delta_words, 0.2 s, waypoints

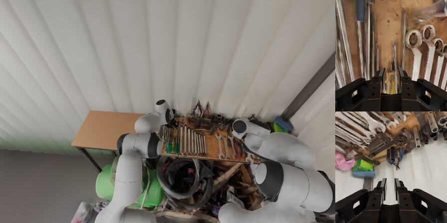R 574 877 655, 57 63 52, -68 0 73, 15. L 68 1101 774, 34 94 -4, 93 -34 -10, 22. Camera 1146, 1 75 66, 100 -1 0

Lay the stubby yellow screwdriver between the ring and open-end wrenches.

R right 30 up 11 near 26 cw 3 tipleft 1 L close 1
